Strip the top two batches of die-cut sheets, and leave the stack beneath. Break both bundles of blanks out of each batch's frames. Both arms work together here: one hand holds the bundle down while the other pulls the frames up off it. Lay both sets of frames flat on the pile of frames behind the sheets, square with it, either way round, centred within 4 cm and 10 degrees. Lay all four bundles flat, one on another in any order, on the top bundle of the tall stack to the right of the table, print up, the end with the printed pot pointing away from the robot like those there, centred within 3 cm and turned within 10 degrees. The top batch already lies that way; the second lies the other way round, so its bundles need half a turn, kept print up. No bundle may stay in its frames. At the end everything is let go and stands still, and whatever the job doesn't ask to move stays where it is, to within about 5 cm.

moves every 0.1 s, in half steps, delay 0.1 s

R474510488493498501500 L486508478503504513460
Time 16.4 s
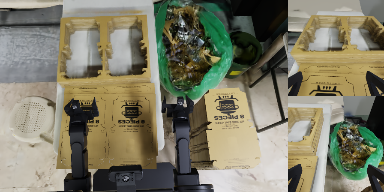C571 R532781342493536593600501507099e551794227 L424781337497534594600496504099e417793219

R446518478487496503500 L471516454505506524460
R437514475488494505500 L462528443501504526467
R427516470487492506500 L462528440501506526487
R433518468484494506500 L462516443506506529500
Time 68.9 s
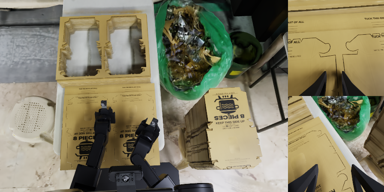C571 R504806316524560576590516459057e535795226 L446827339502567574600499499024e419794230

R466504485496480495536 L496492461486502502500
R469508482493480495518e525500513 L496464477494502502500
R470508481495482494508e526500518 L487438488504506502500
R468500488499480493500 L483414496513512500500
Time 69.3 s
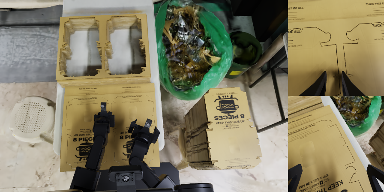C571 R497808313515564575595513471099e537795227 L446825333502575567600499498024e418794228

R479500494497488497500 L482432500511508501500
R479504491497488497500 L467452489516516500500
R474504488496484495500 L459460477520530499500
R466506485496480495500 L423460466521532506500
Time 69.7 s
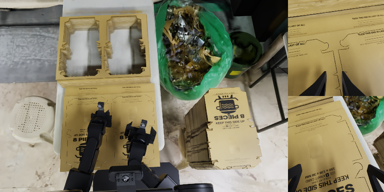C571 R491808311508566575597510480099e539795229 L444815331513569571599497484024e410791225

R467504486498480494500e514498519 L423458469521530503500
R469506485495480494500e515498524 L438452471523532502500
R467506489496480495500 L443456467523534502500
R467506486496482495500 L436460468521532503500
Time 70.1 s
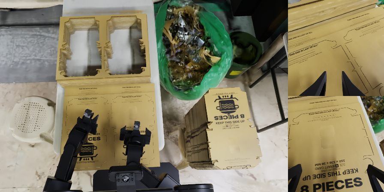C571 R484809309500568573600507494099e540795232 L432809324532558575592500460024e388782216

R464510483493480495500 L434462470520532501500
R466508485493480495500 L438464471520532501500
R468506488496482495500 L434474470517530504500
R467508486496480495500 L434474467515530503500
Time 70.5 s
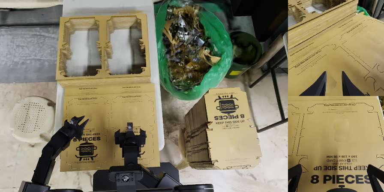C571 R478810306493571570600505506099e540795234 L424801318550546573581506441024e372769212

R466512482493480495500 L434474470515532503500
R469510485493482495500 L433476471517530504500
R467508486495480497500 L434478472517526504500
R466508485495480497500e501498526 L444484469517520507500
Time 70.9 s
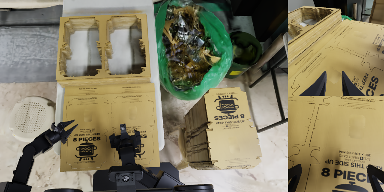C571 R469812303484574565598502521099e540795237 L412794311569535563562516423024e359754211

R467508483495480494500 L450490467518514511500
R467508486495480494500 L460494460518506511500
R467510486495482497500 L468498459519502516500
R464508483495480497500 L481502453521496519500
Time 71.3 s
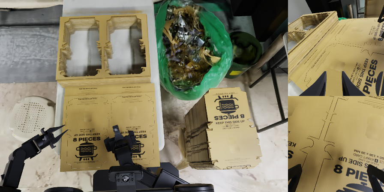C571 R463814300478578559594501534099e539794242 L402794304571533562554531422024e355746206

R462506483495480497500 L491500455523490520500
R460504484495482497500 L499504450523484520500
R460506484495482497500 L507508449526482518500e551526409
R457504484493480498500 L510508447526482515500
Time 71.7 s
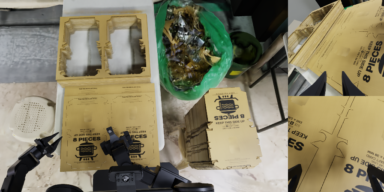C571 R457816297473581552588499547099e538794245 L396797295558534574553553434024e358743192

R452500484493480498500 L502508453524480516500
R465494493498488501500 L499508453524480519500
R479494494 L499508453526480518500
R489496494 L498512452526478518500
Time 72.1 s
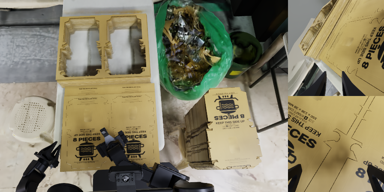C571 R452817295470583547583499555099e537793249 L393800286541528587551572453024e370748177

R490496495e496498511 L495514451524478519500
R490496495e496496514 L491516453523478517500
R493494498 L485524449521476519500
L483528449520476520500
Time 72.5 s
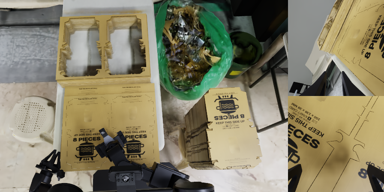C571 R451817295469583546583499556099e536793250 L392802277525515596544586475024e385754165

L483530446517478520500
L481538445511484525500
L481542445505488527500
L480546446498494525500
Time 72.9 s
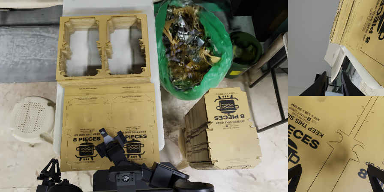C571 R451817295469583546583499556099e536793250 L389806268512505599529595492024e398759160

L485544452494500524500
L486536459494500521500
Re502496514 L492522475496498511500
Re500496516 L496520480497500508500
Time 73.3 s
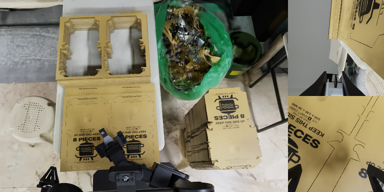C571 R450817294469583546583500556099e536793250 L386813260511508599513599491024e401759159

R497496505 L499516480496502511500
R501500504 L495518478495500510500
L497514481497500508500
L498514483497502508500
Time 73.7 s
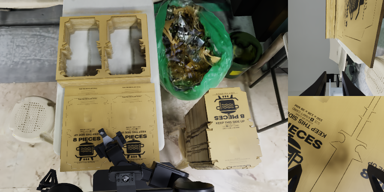C571 R449816294468583546583500556099e536792252 L386815257511510599507599489024e402759159

L498514483498500507500
L497514484497500508500
L498514486497500508500
L499506490
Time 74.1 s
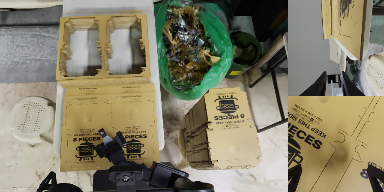C571 R449816294468583546583500556099e536792252 L385818254513513598500599487024e402759158

Re502496511 L502504493
Re502496511 L503502497
L503502497
R506504498 L503502497
